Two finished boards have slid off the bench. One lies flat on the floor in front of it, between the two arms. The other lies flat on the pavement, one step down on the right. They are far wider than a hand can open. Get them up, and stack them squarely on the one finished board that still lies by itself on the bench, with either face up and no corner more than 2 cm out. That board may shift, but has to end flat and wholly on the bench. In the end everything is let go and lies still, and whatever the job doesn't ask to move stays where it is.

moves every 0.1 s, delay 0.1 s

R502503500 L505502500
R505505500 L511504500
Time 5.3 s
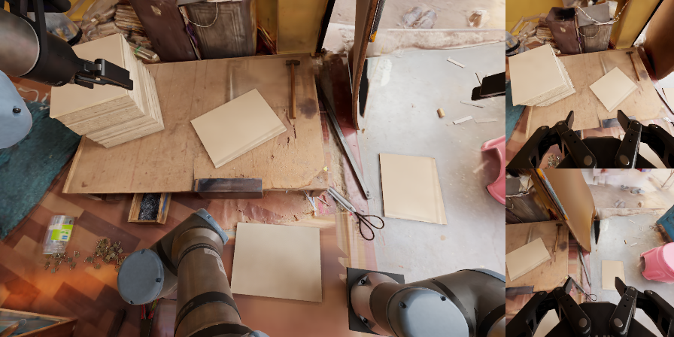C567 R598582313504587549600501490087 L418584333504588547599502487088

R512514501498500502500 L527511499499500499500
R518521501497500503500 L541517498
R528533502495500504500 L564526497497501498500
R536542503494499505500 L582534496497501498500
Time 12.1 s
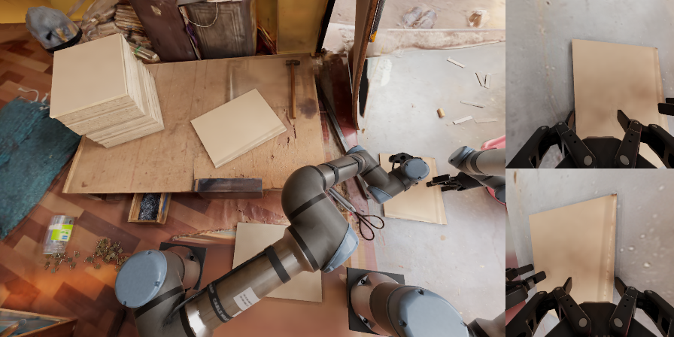C567 R682747321464593505592537485087 L641750327527595515595476480087

R497503501 L504503499
R495502500 L504500498
R494502500500499501500 L505498497500500499500
R494502499 L505497496
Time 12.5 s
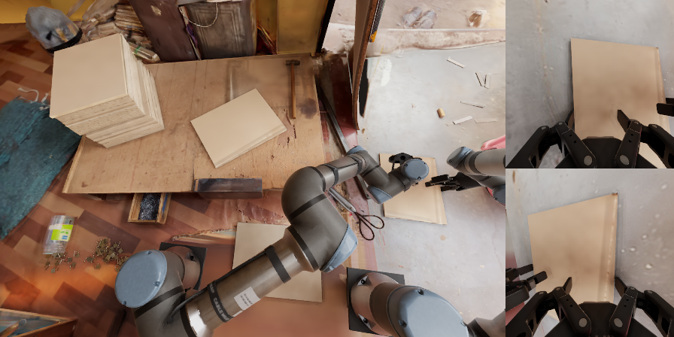C567 R682748322464593505592537485087 L642751328527595515595476480087

R494502500 L505496496
R496499500 L506494497
R496497500 L506491497
R497492500 L507486497
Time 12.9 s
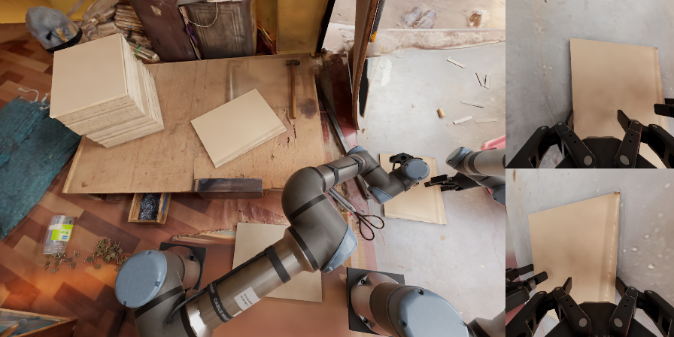C567 R681748322464593505592537485088 L642751327527595515595476480088

R498488500 L507482496
R499483500 L508477497
R500480500 L509473497
R500481499 L509474496
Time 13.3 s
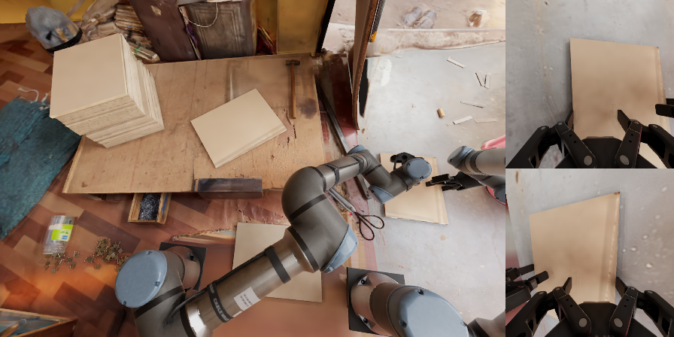C567 R682746322464593505592537486088 L642749327527595515595476481088

R500483499 L509475496
R499487499 L508480496
R498492499 L507484496
R497495499 L506487496
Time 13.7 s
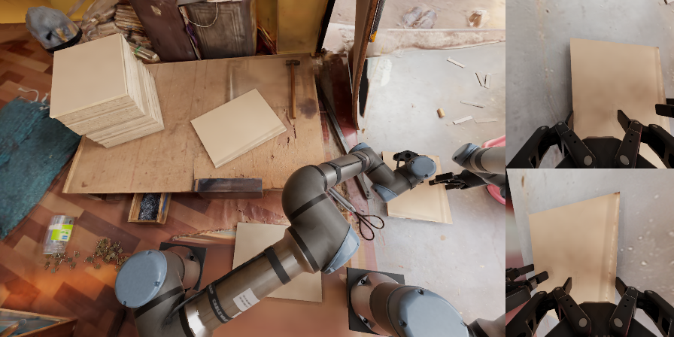C567 R682742322464593505592537486088 L643745327527595515595476481088

R497497499 L506490497
R497498499 L506491497
R497499500 L506491497
R497499500 L506492497
R497499500 L506492497
R496494500 L505486497
R495489500 L504481497
R492475501500500502500 L501467498
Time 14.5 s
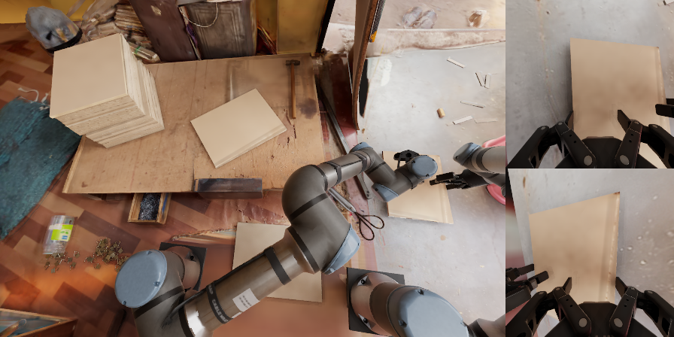C567 R682741322464593505592537486088 L643744327527595515595476481088

R489463501 L498454498501501499500
R482443503501500502500 L491435500
R475427504501501502500 L484419502502502499500
R467416504 L475409503502503499500
